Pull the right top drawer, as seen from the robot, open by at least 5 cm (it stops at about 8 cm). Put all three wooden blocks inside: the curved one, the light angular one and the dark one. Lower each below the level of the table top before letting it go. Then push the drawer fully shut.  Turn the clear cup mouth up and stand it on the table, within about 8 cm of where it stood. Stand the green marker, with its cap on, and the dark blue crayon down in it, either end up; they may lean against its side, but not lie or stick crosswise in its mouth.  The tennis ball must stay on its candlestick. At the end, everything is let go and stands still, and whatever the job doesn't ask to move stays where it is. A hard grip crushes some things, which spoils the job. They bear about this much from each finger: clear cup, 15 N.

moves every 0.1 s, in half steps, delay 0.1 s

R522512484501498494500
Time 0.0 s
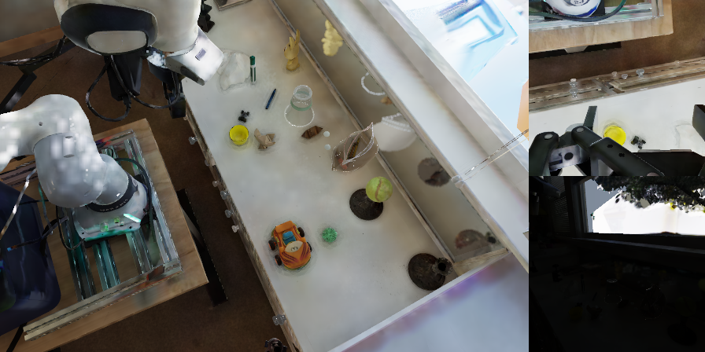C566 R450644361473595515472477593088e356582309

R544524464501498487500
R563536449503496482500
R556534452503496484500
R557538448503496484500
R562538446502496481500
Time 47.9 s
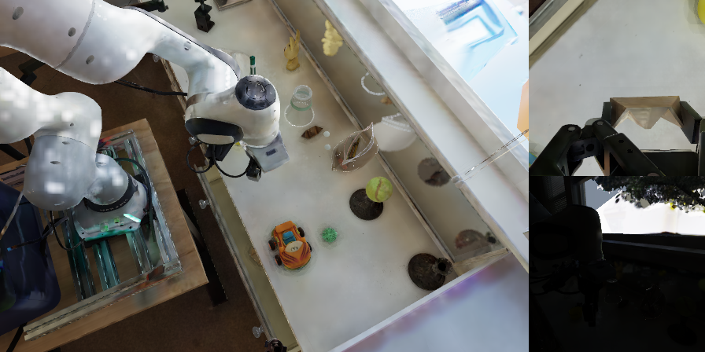C566 R497702345501599511525489596064e402566333

R481500424513476486490
R480502415515474485490
R484500432512480488490
R484500430512478488490
R483502427513476486490
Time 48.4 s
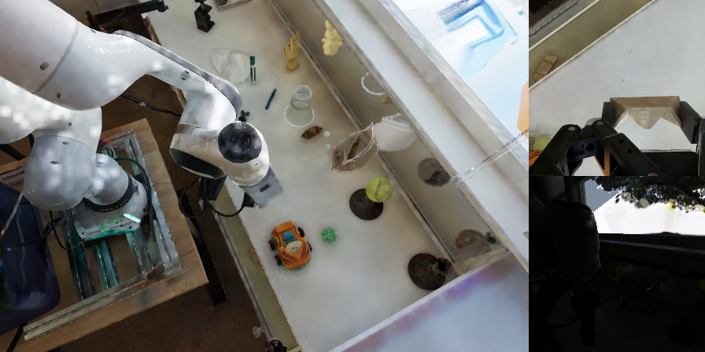C566 R494703329504598520508479598064e399566328

R482504416514474487490
R484502432511480490490
R484508432510480487490
R482514431510478487490
R480522420512474483490
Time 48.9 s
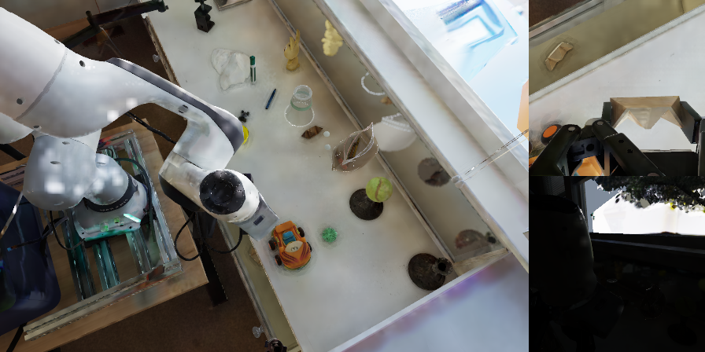C566 R492704317509596527493473596064e398567325

R484520436507480488490
R485528433506482485490
R489534430503480482490
R490542417503480477490
R496536429501484483490
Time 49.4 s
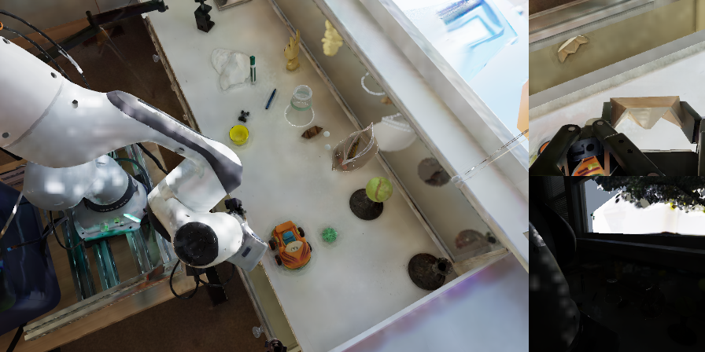C566 R487708305517592535477469592064e401567321

R499542426499484482490
R503548423498482480490
R503556418497482477490
R504576430496484483490
R509590449497486488490
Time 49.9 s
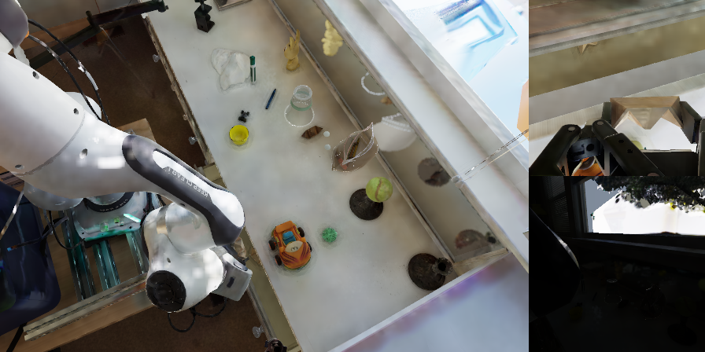C566 R486717293529587539464472589064e415569319

R513588464496488494490
R516596483496490500490
R521600496494492504490
R524604510496494505490
R519586506496496505490
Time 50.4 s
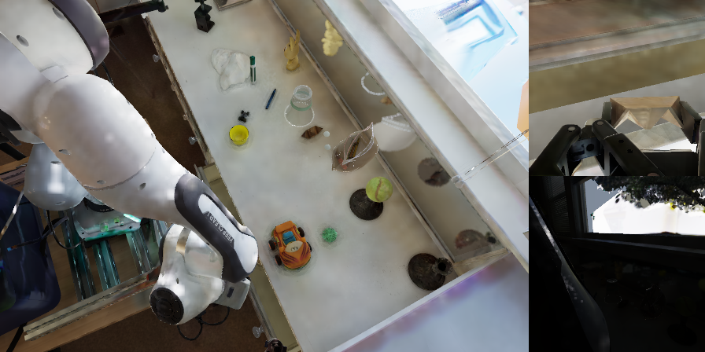C566 R488730293531586540460473588064e433575320

R519586506496496505490
R521586507496498505490
R526592511
R521578507
R512558497
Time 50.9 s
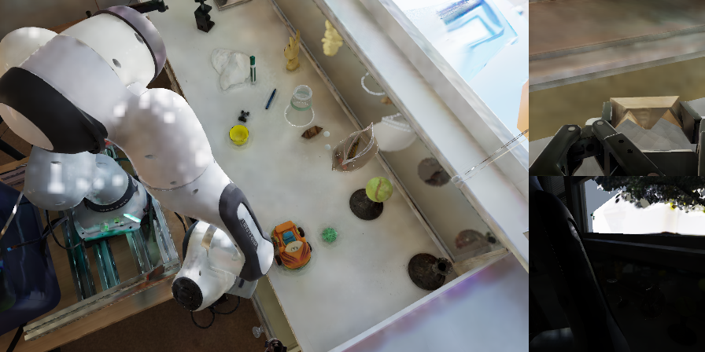C566 R492745300529587540459473587064e448584321

R506534485
R504516480496500500514
R504506480496500498514
R503504482496500498514
R501504483498500499509
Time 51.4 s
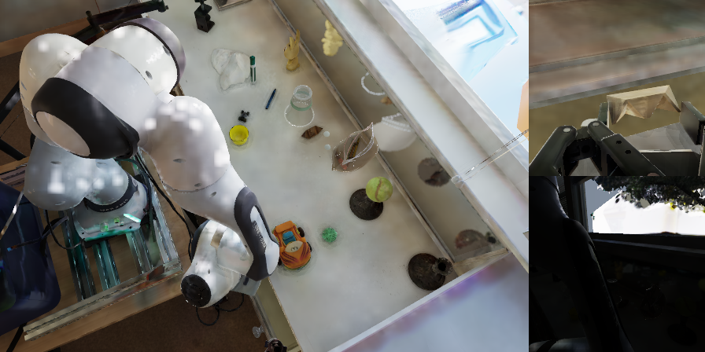C566 R493748299528587540459473587078e453587322

R500504485
R498504488
R499504493
R499502497
hold
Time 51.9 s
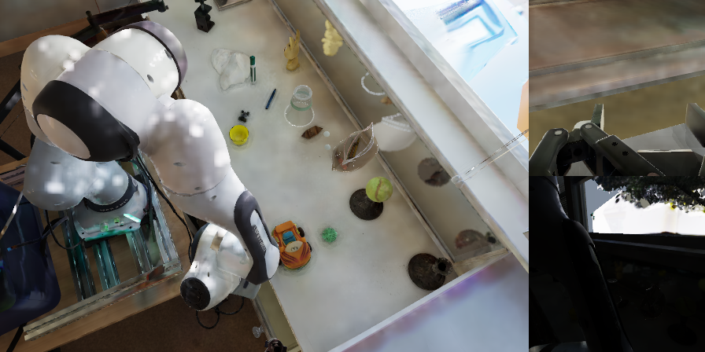C566 R493749298529587539459474588079e453588321

hold
hold
R487458484
R475420467
R471380457
R470350463
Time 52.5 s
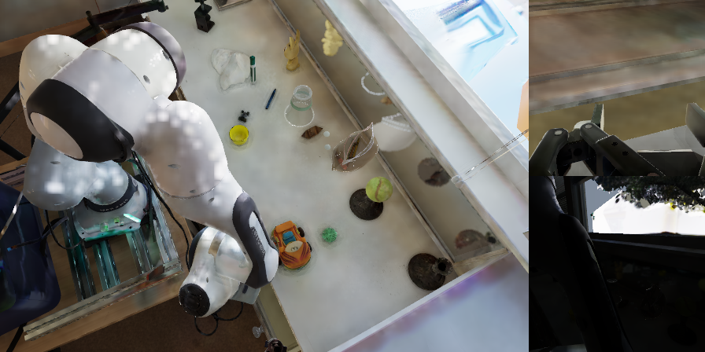C566 R490744291526589538457475587079e448584320

R470334474503504497500
R470330485504506495500
R478372506504506495500
R488418523505506493500
R493460532504504495500
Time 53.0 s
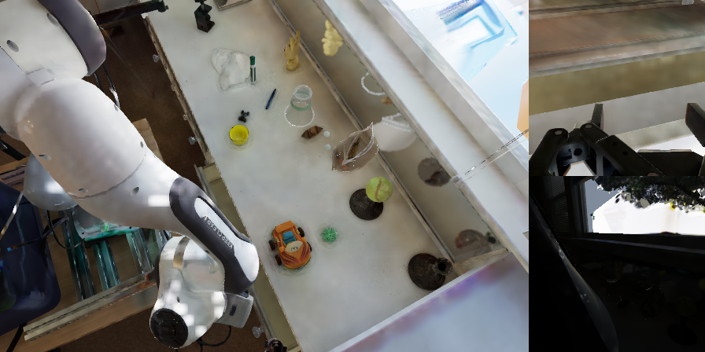C566 R487720282528588539458475587079e427572318

R492486529
R493496521
R495496517
R499492513
R501492507
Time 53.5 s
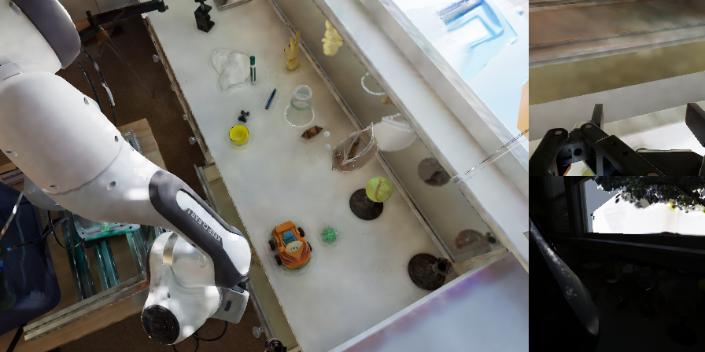C566 R485719285528587540458474587079e421570318

R502492501
R501494498
hold
hold
hold
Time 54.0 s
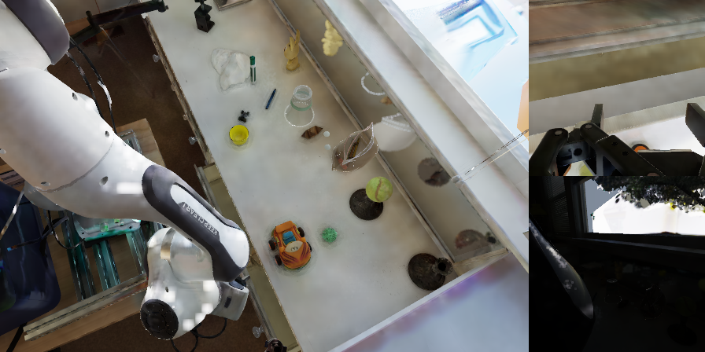C566 R486718286529587539459474587079e418570318

R499504497
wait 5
R504492526498508510500
R508480551498516519500
R513472571498520521500
R520460589498522521500
R520452596498524521500
